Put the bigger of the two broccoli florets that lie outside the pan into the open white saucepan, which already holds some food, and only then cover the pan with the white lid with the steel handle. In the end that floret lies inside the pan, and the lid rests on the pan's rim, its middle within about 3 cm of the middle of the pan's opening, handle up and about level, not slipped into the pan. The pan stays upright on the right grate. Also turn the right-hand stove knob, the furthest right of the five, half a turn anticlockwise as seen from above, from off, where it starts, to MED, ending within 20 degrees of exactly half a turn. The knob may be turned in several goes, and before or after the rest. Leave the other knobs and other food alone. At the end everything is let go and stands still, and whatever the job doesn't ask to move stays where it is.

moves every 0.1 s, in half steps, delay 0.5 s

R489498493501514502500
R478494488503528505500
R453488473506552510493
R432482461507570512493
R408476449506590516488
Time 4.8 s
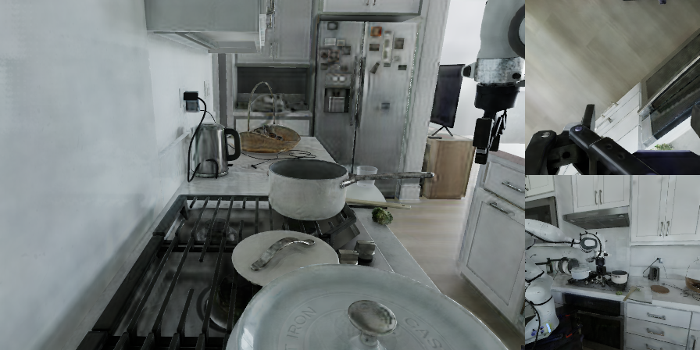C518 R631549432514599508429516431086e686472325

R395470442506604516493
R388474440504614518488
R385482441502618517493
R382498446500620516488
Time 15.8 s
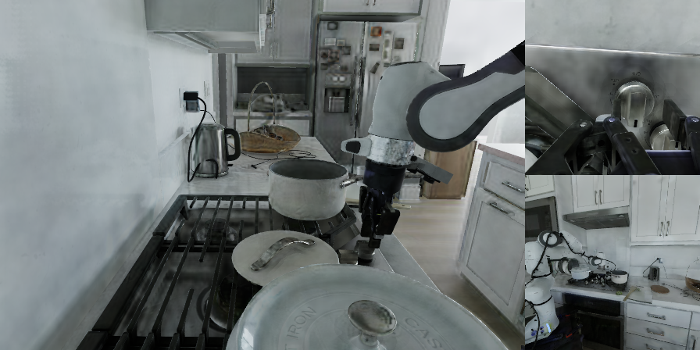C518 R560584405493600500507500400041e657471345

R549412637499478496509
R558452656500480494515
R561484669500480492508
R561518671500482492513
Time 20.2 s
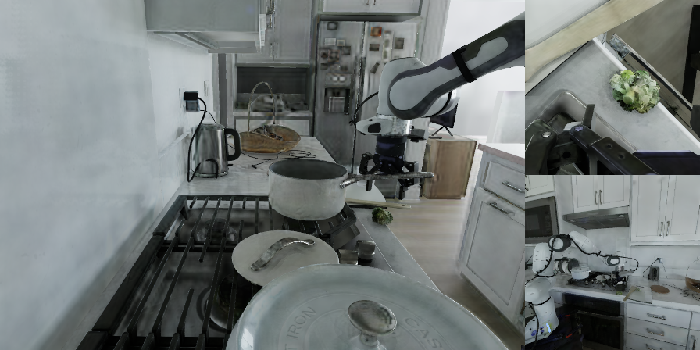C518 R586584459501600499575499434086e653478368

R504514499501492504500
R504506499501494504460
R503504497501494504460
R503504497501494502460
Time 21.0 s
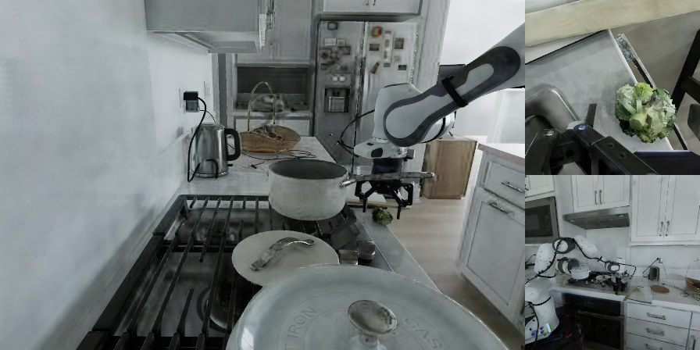C518 R586597459502600499587498451077e650481373

R503500497500500500460
R503500495500500500460
R502498494500500500460
R501498496
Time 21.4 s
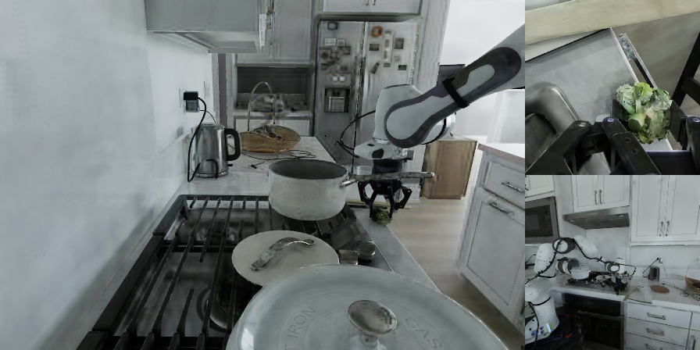C518 R586598459501600500588499453042e651481373

hold
hold
hold
hold
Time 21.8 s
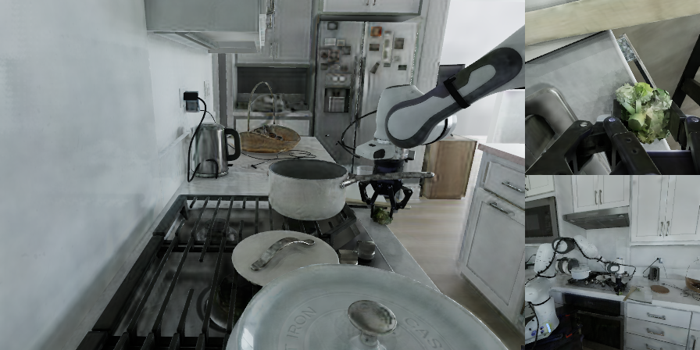C518 R587598459500600500589500454041e651481373

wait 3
R498478499498500501490
R498458499498498501490
R496420499495496503490
R497388497493494504490
R485356494490492506490
R473340491490490508490
R452338485490488508490
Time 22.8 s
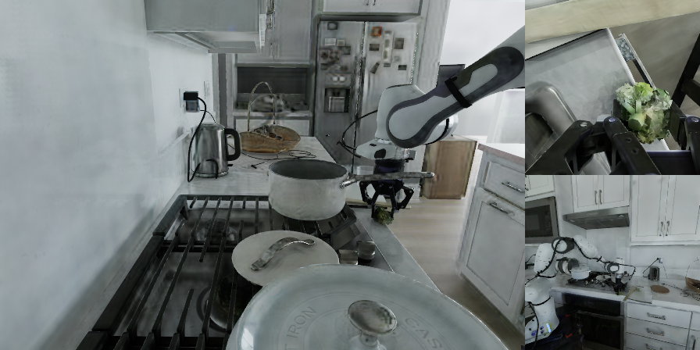C518 R587597459500600500589500454041e652480372

R435344481487488509490
R413360475487488509490
R399372476487488509490
R377396472487486509490
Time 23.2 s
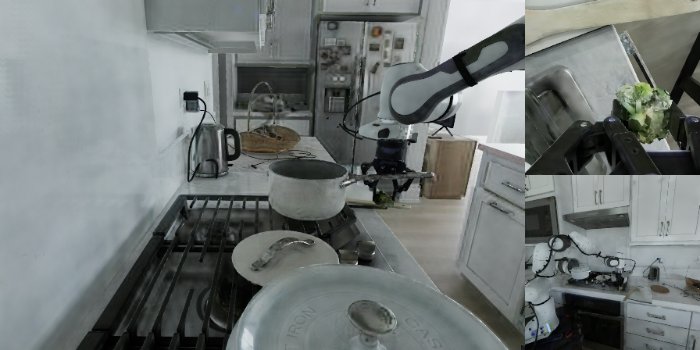C518 R586582459498600499590501456041e654478368

R361414472485486509490
R344448474485488509490
R335476475484490506490
R340502479484492506490
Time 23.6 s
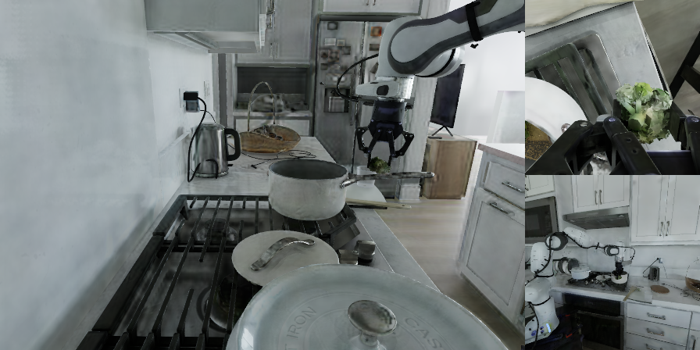C518 R577558455493600496592505462041e654476364

R349516483484494506490
R374526490486496505490
R396530494488496505490
R432532501489496503490
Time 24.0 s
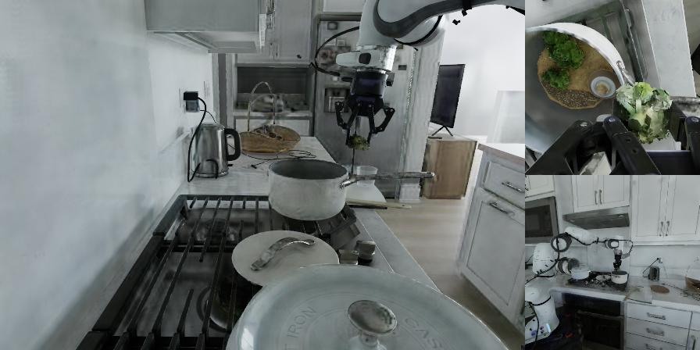C518 R558544448489599493595509470041e649479367

R458532501491498504490
R478522505493500502490
R488510505493500502490
R490502508
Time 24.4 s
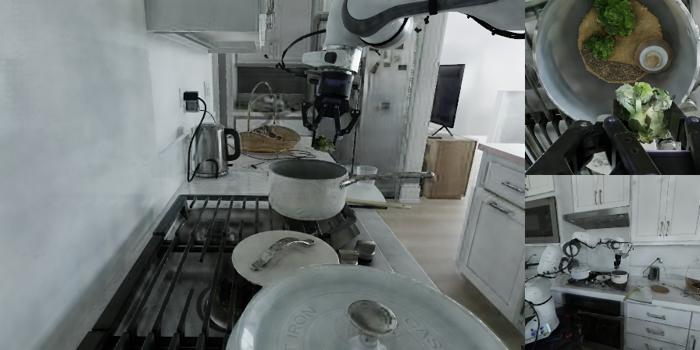C518 R537546443485598488596512476041e639486375

R490500508
R490502506
R490504506
R493506504
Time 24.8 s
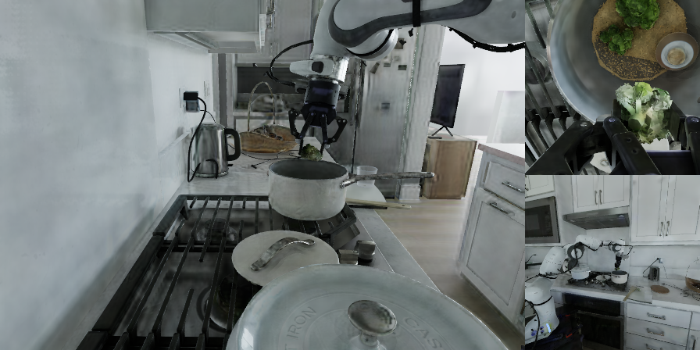C518 R532550443484598485597512477041e635490378

R497504503
hold
hold
R503496497
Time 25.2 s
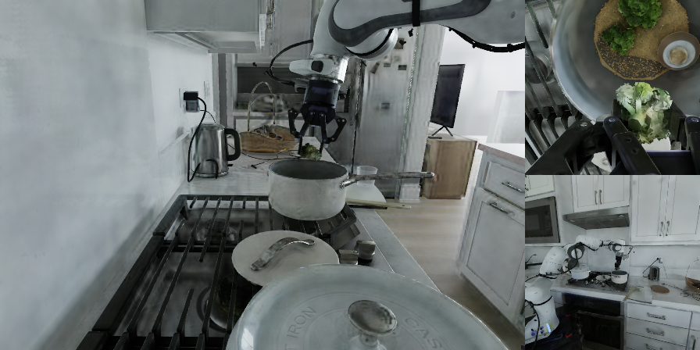C518 R531550443483597484596513477041e635491378

R503496497
hold
hold
hold
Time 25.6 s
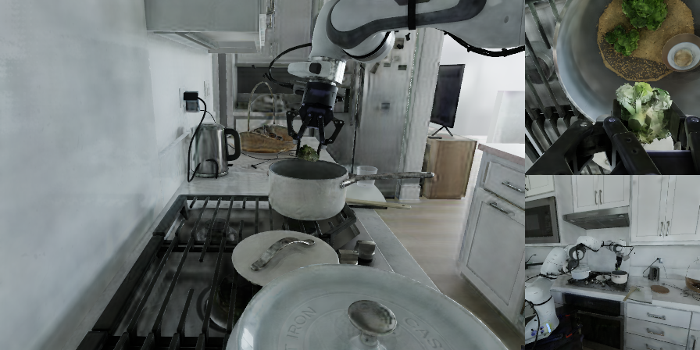C518 R530551444482597483596513477041e634492380

hold
R503522497
R502544492
R499580487
